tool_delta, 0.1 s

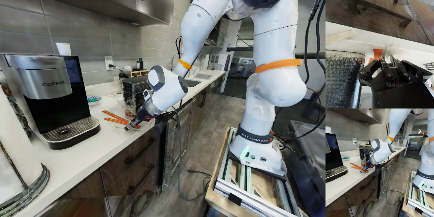R -152 339 523, -67 71 20, -29 0 -96, 25. Camera 354, 2 40 91, 100 -5 0

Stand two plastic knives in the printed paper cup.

R501500503500500500499
